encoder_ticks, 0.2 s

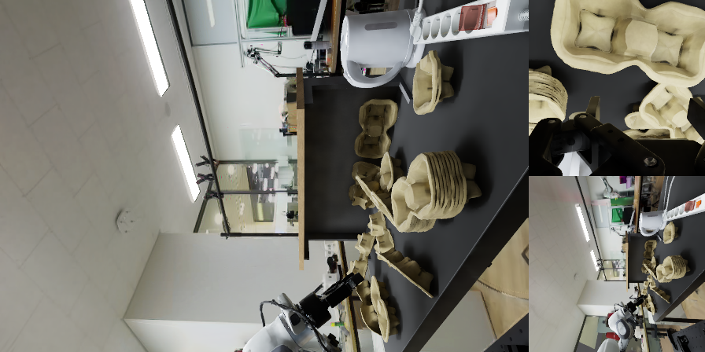R joints -38 -68 104 -161 79 151 24, 381 143 152, 53 -30 -80, 50 87 0, 83. Camera -30 -588 298, 73 68 11, 7 9 -99
1620,1279,3227,216,2943,3770,2321,83

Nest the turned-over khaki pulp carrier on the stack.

1623,1273,3235,220,2938,3765,2343,84
